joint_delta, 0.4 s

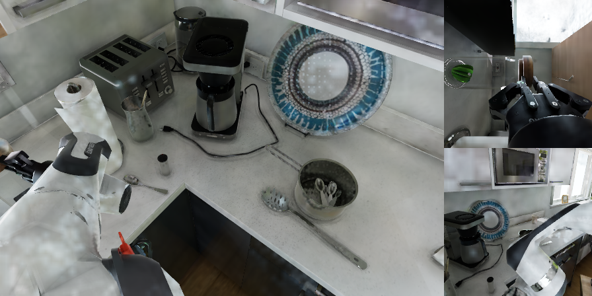R joints 27 8 14 -125 126 124 -56, 436 558 230, 12 99 0, 0 0 100, 25. Camera 119 -63 823, 62 12 -78, 18 -98 0

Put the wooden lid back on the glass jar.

R496499502498500498498475
